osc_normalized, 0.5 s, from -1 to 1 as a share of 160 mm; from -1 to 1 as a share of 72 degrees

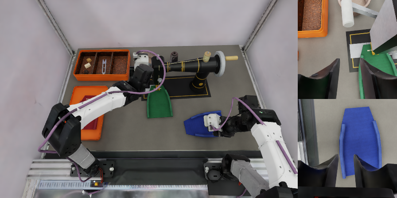R 161 -246 114, 15 59 -80, 98 1 19, 29. L 397 87 172, 86 2 -50, -1 -100 -4, 37. Camera -100 10 858, 49 4 -87, 2 -100 -4

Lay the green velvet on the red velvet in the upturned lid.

[0.000, 0.000, 0.000, 0.000, 0.000, 0.000, 0.40, -0.182, -0.173, -0.595, 0.001, 0.120, -0.056, 0.37]
